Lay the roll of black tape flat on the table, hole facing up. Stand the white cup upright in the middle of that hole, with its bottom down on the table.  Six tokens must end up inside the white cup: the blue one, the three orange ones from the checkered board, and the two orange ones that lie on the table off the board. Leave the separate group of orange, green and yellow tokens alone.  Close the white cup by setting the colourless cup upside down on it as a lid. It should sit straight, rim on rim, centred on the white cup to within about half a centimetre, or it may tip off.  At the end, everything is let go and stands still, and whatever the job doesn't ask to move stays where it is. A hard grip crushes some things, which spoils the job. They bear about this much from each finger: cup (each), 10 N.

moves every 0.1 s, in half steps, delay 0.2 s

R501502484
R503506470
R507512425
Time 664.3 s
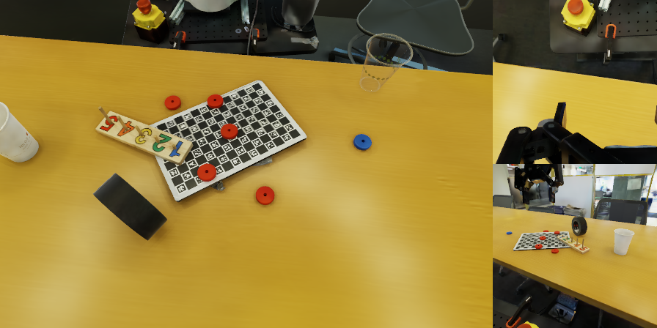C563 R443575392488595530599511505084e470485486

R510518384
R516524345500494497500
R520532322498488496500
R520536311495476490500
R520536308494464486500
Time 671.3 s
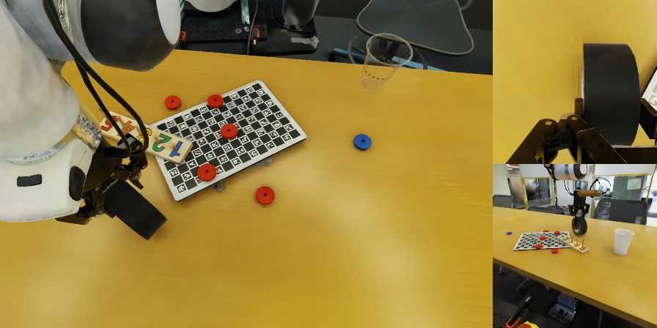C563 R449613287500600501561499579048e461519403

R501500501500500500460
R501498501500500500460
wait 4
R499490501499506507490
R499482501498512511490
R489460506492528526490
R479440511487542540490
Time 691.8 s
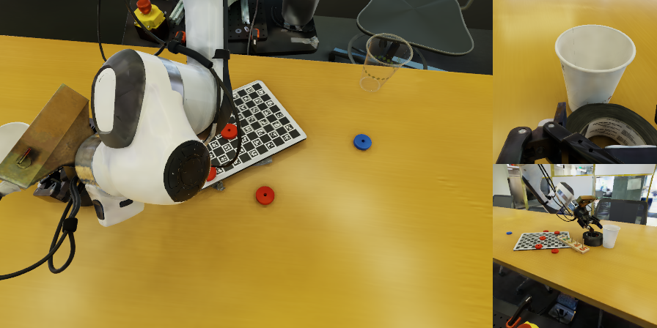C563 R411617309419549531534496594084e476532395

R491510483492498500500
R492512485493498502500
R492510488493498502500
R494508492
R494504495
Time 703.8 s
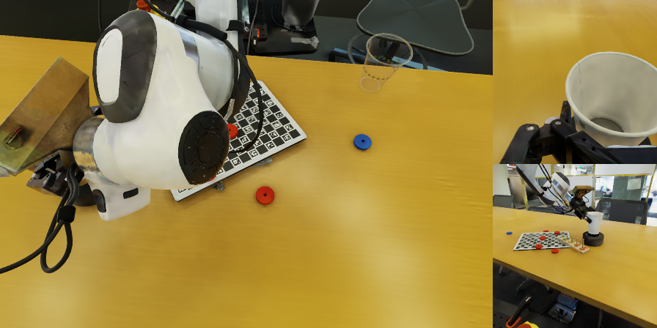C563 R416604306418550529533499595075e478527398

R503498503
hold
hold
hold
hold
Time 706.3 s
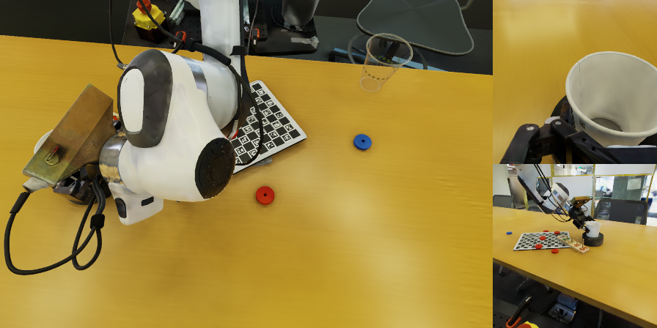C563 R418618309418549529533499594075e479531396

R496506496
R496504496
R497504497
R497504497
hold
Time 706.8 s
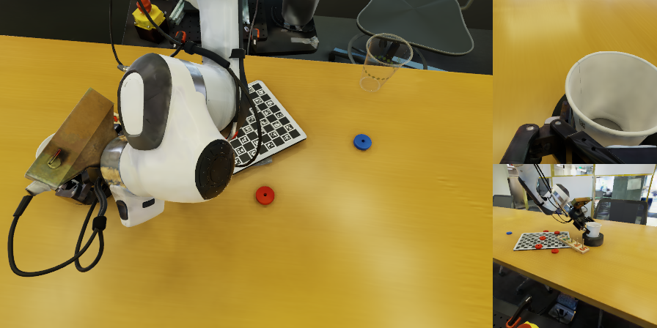C563 R417619308418550529533499594075e478532396

hold
hold
hold
R500502500501500501509
R500502500501500501509
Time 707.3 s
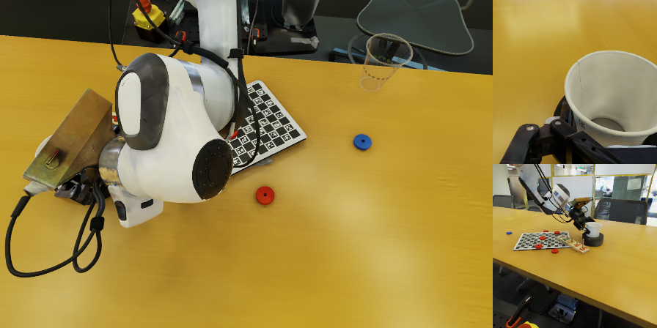C563 R417620308418550529533499594075e478532396

R500500500501500501506
R500492497
R501488496
R501486496
R501488499
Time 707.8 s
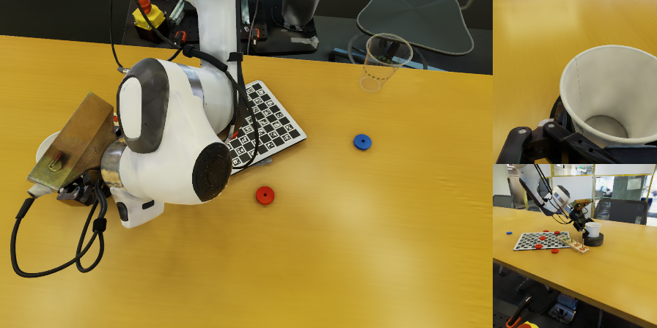C563 R417621308419550529533499594084e478533395

R501490501
R500492503
R500494506
R506494503
R510494501
R527492495
R541492491
R563490482
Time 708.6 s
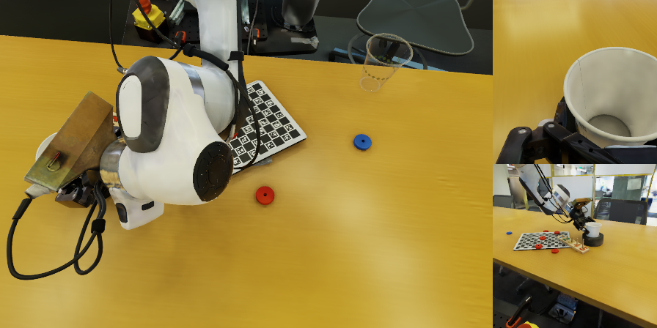C563 R418620307418550528533500595084e479533395

R580492476
R613488482496510493480
R641488489487518485480
R664492505479526475483
R675496518475530471493
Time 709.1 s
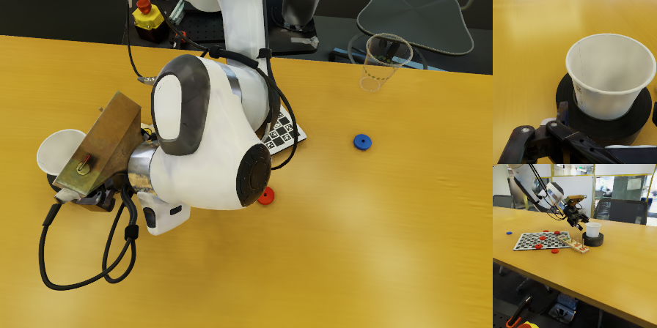C563 R433617304419552528534501594071e483535395

R677502530473534470500
R677502539472534468500
R676502546472536468500
R677502550471536467500
R675502556473536467500
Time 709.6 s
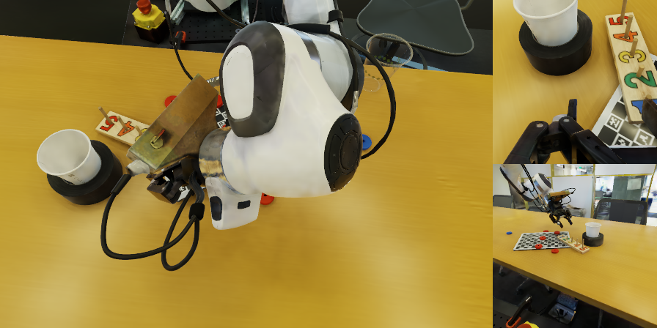C563 R467617306436571530551510586064e489533397

R673506557473534467500
R672510556471534467500
R670514558471534467500
R671514560471534467500
R669514562471534467500
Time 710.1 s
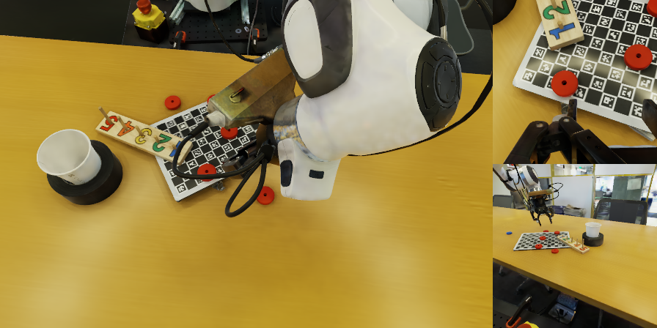C563 R502619312458586527569512571064e493525403

R666516562471536467500
R665516563471536467500
R662518563471536467500
R659520564469536469500
R652532562471536470500
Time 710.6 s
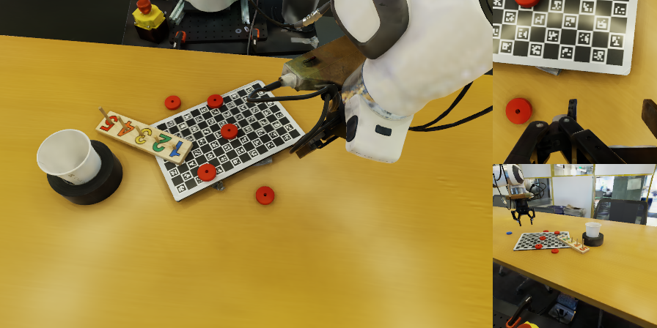C563 R536623319481597515584508554064e496517409

R648542561472536468500
R594556549481526477500
R544564535490518485500
R504552520496512493500
R490538507498508496500
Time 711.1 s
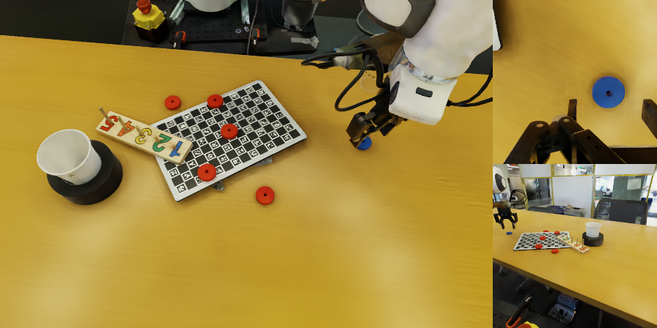C563 R563631328498600502592502539064e500513414

R492522500498506496500
R496512499498506496500
R496508499498506496500
R494506500498504496500
R494506500498504496500
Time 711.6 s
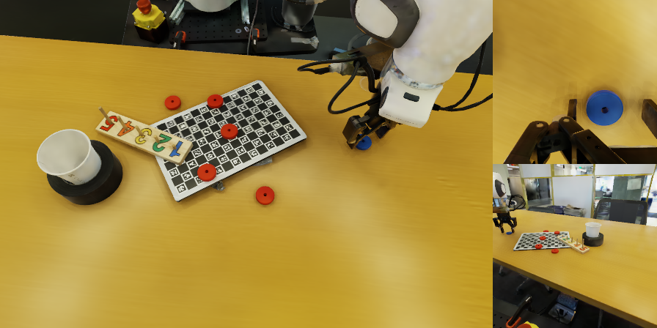C563 R562635329498600501593501538064e501514414

R494506500498504496500
R494506503
R497502503
R499498504
R500496503
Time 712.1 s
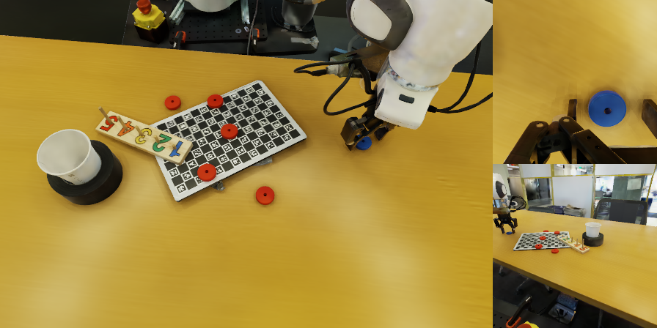C563 R562637328500600501593500536064e501514414

R500494503
R499494501
R499494501
R497496503
R497498503
hold
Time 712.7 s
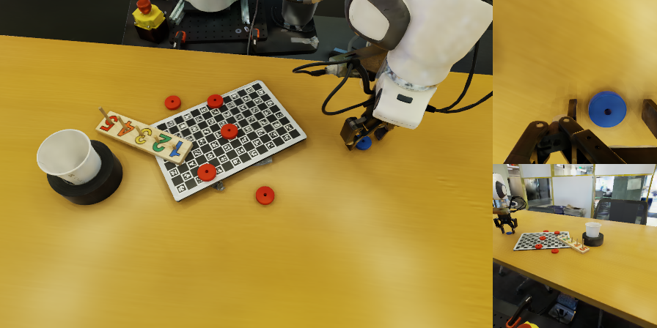C563 R562636328500600500593500536064e501514414

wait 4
R500496500
R497494500
R496492502
R494490503
R494492503
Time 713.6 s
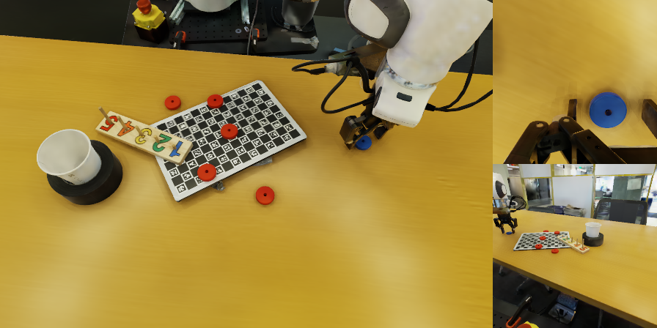C563 R561636329500600500593500536064e500513415

R496494502
R497496503
hold
R499500501501500501460
R499500501501500501460
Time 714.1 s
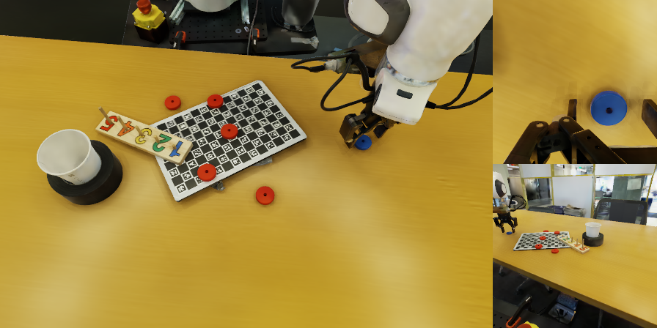C563 R561635329500600500593500536064e500512415

R499500501501500501460
R499500501501500501460
R499500501501500501460
R499500501501500501464
R499500501501500501464
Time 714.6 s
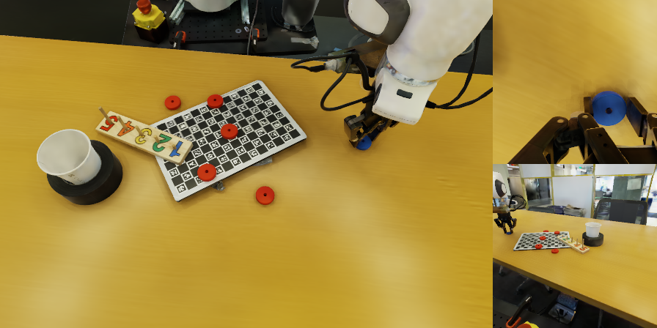C563 R561635329500600500593500536036e500512415

R499500501501500501464
hold
hold
hold
hold
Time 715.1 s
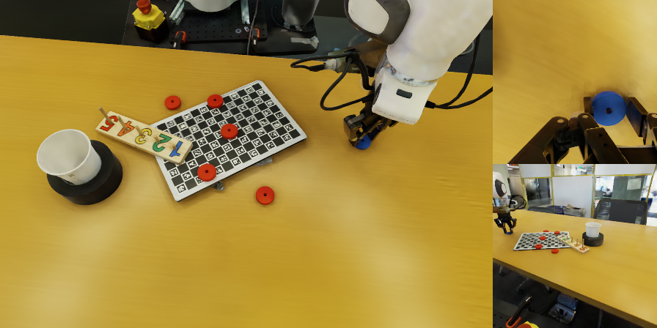C563 R561635329500600501593500536036e500512415

R493484496
R483466495500502500490
R443442488499504499490
R407420482500506497490
R365416481500508497490
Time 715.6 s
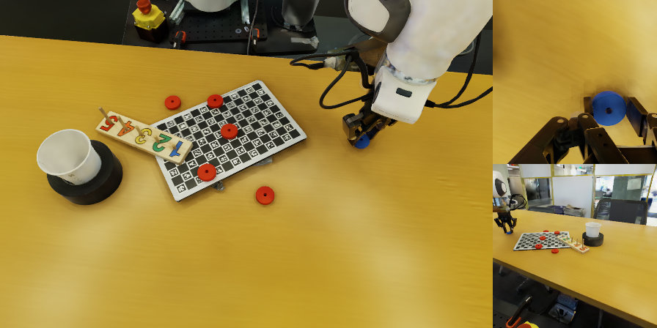C563 R559632328499600501594501535036e498510416

R340418485500508497490
R328428488500508497490
R329438493499508499490
R331446493499508499490
R334450493499508499490
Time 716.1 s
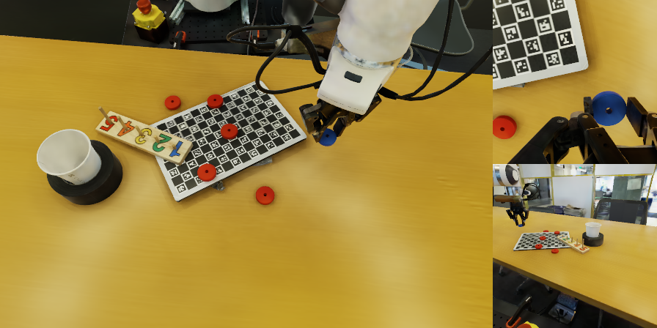C563 R534619322499600501596500528036e489503421

R336454492500506497490
R335456489500506497490
R335460486500506497490
R335462483499506499490
R337466482499506499490
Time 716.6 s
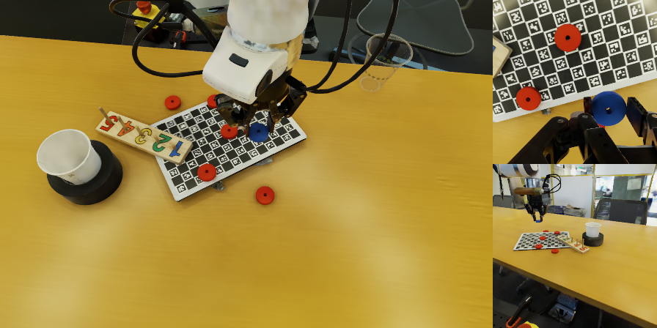C563 R497609318500600502598500520036e478497426

R338468478499506499490
R338468475499508499490
R336470468499508499490
R336472462499506499490
R334478458499506499490
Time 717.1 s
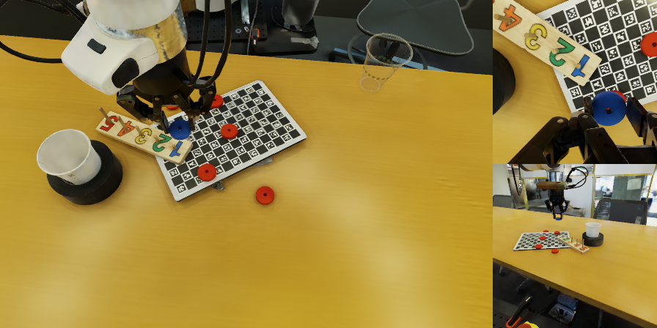C563 R464603316500600502599500513036e470495427

R334488452499506499490
R331498449499506499490
R344524448499506499490
R357548449500506500490
R406568454
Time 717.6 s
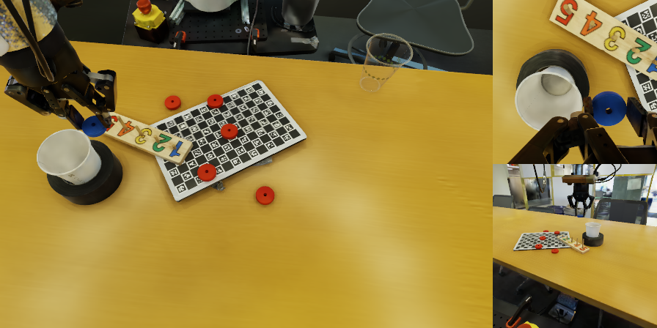C563 R432598313500600501600500506036e462498424

R450580459
R482584464
R494582465496496502490
R496568466493496502490
R495556468493496502490
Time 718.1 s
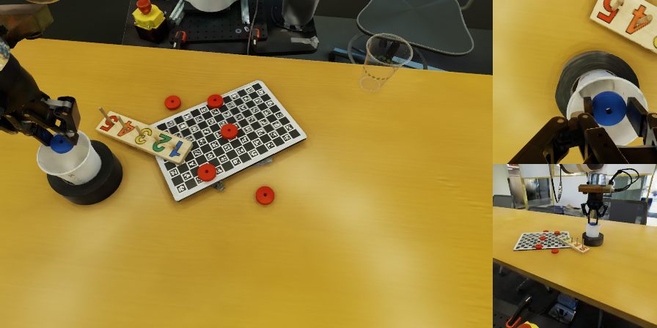C563 R420610311501600504600499503036e457505417

R496538472493496502490
R495524473493496502490
R496514475492496500490
R496510475492496500490
R496510475492496500490
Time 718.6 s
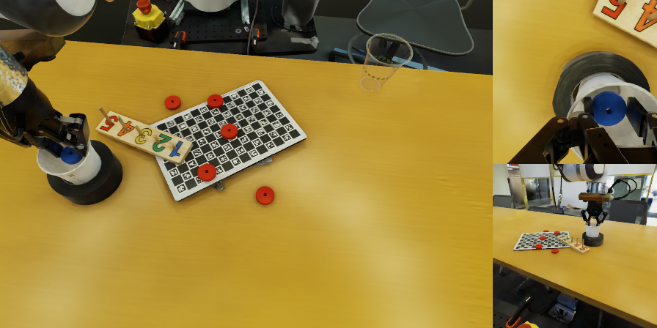C563 R420615310501600504600499504036e457507414

R495510476493496502490
R496512480493498502490
R497510486
R497508492
R497504497
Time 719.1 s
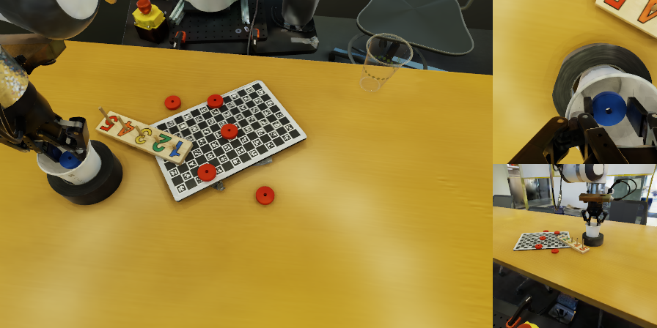C563 R420616307500600501600500505036e457508414

hold
hold
hold
hold
hold
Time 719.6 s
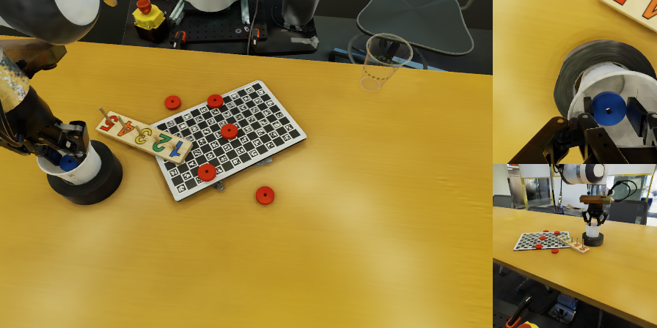C563 R420617307500600500600500505036e456508413

hold
hold
hold
R500498503501500499514
R500498503501500499509
R500498503501500499509
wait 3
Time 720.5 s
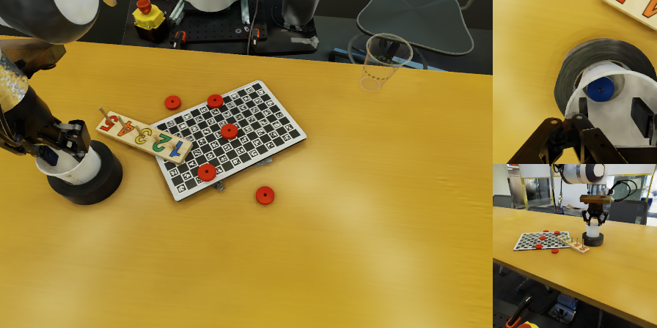C563 R420617307500600500600500505045e456508413

hold
hold
hold
hold
hold
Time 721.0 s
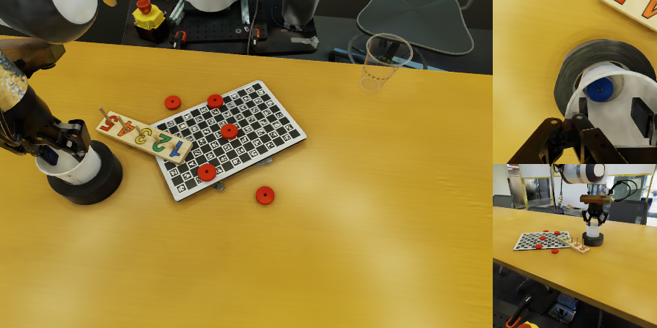C563 R420617307501600500600499505045e456508413

R501488501
R503478500
R509442503
R514408505
R564406502499496501519
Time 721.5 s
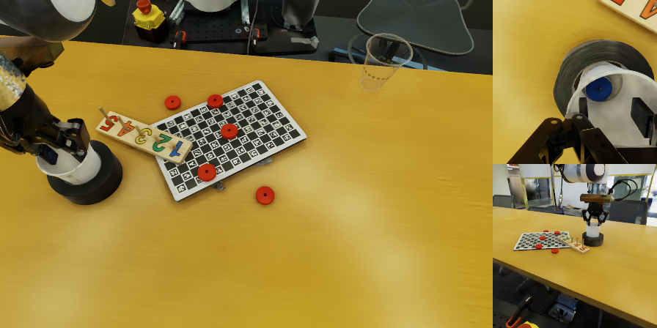C563 R420615307501600501600499505045e457507414

R610416496500494503519
R651456493502494504515
R670494494502494507507
R670526497502496507500
R660544501502496510500
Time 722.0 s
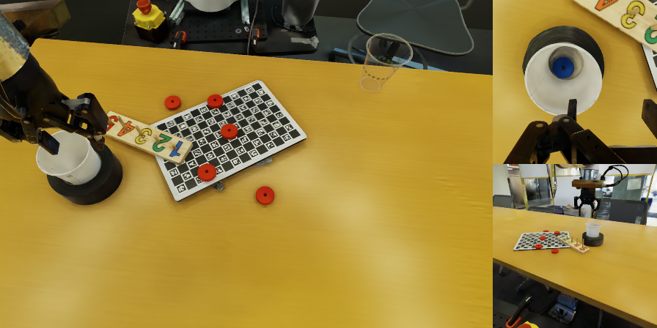C563 R440601303504600500599496511064e462504417

R650550497499496510500
R644554489496498510500
R644562483496498510500
R644570478496498510500
R643576475493498510500
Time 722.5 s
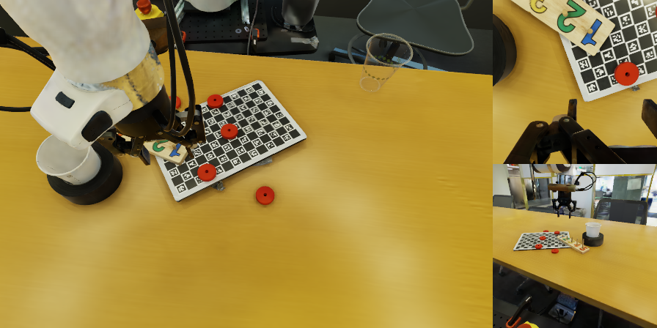C563 R474608303505600503598495518064e471505415

R643580469493498510500
R635590467493502510500
R627600463493504510500
R579600465492504509500
R538596467493504507500
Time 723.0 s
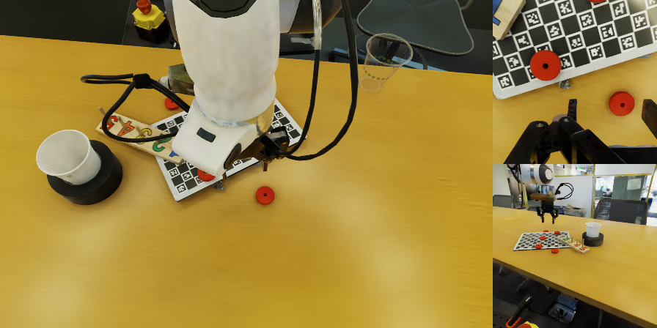C563 R503622302504600504598496521064e479511410

R505572472493506507500
R489550474493506507500
R489526476492506509500
R492512479490504507500
R494506480490504507500
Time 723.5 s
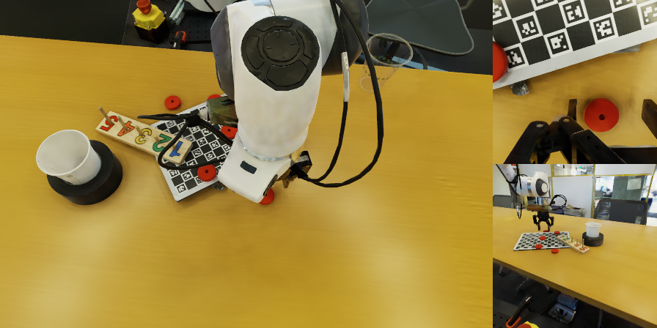C563 R509634300503600505598496521064e483518404

R494504483493504507500
R492506485493504507500
R492506488493504507500
R494508489495504506500
R498508493496502504500
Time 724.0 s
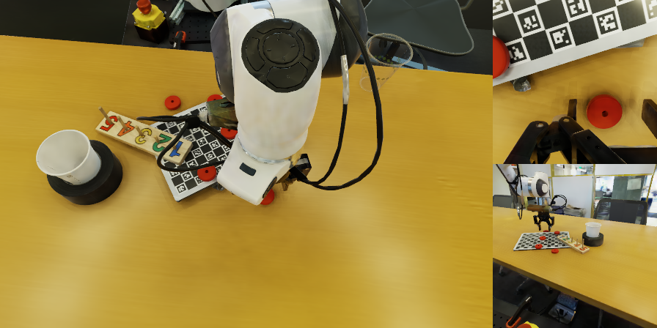C563 R508634299502600503598497520064e483519404

R500506497
hold
hold
hold
hold
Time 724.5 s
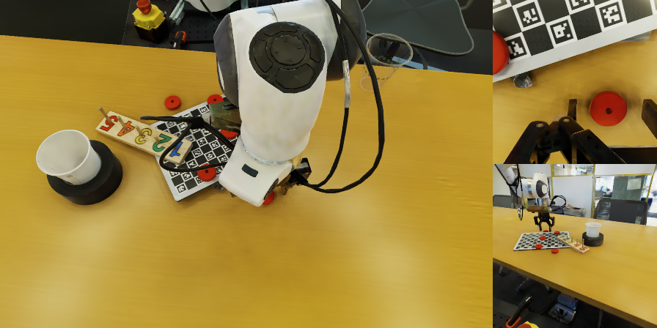C563 R508635298500600501598499520064e483519404

hold
hold
hold
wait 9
R500498503500500500460
R500498503500500500460
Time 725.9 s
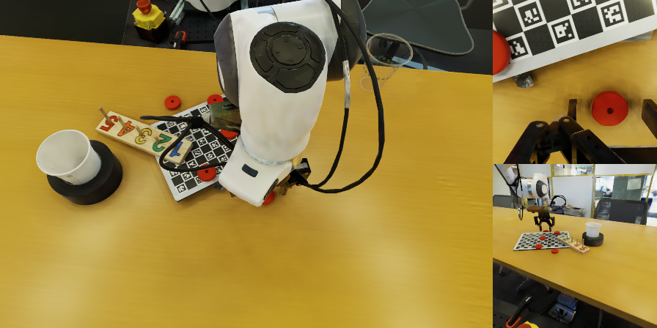C563 R508635297500600501598500519064e484519404

R500498503500500500460
R500498503500500500460
R500500503500500500460
R500500503500500500464
R499502504500500500464
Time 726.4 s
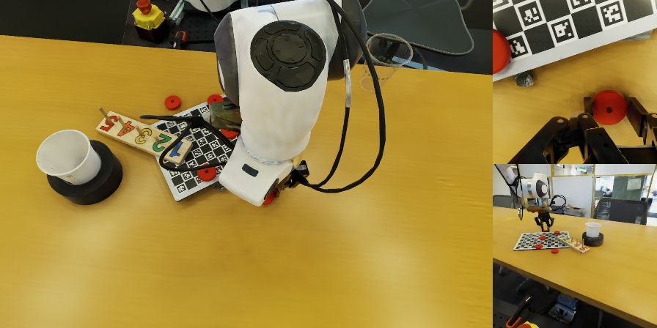C563 R508635297500600500598500520036e484519404

R499502504500500500464
hold
hold
hold
hold
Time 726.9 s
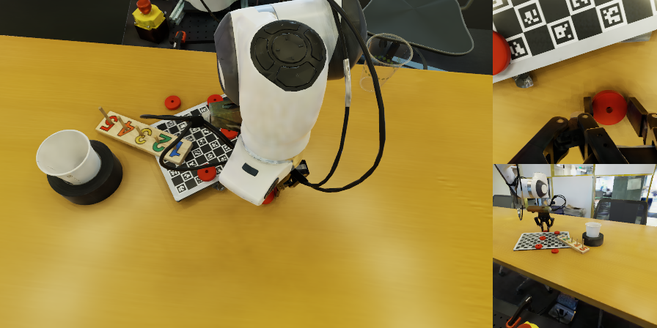C563 R508635298500600501598500520036e484519404

R497488489
R492478479500502500490
R467448459500506500490
R444422443501508499490
R412404442504510498490
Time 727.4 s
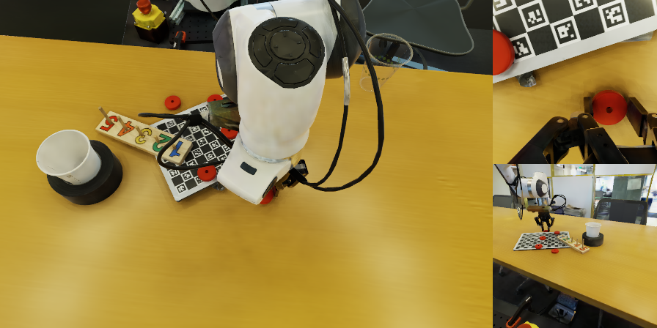C563 R506633296500600499598500519036e482518404

R386396449506510497490
R370402464506508497490
R363410477507506496490
R364420491505506494490
R365426498507506493490
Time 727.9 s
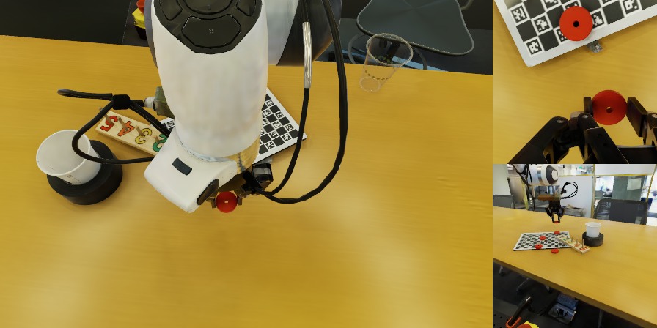C563 R484615287497600498599503511036e476516405

R364432508507506493490
R363434515507504493490
R361440523504502493490
R361446529504500493490
R361456540504498493490
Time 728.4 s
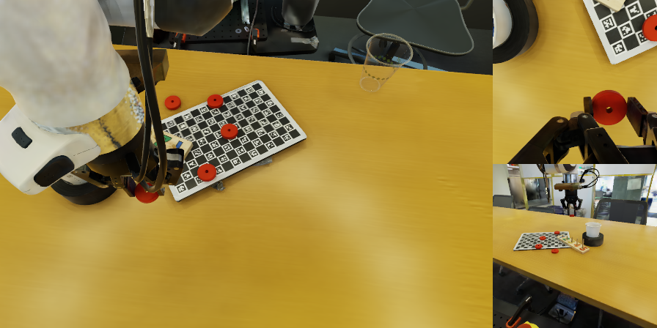C563 R455602288497600499600503505036e467513408

R363464550505496491490
R372486573505496491490
R383506591505494491490
R425538592505494491490
R465562579501494493490
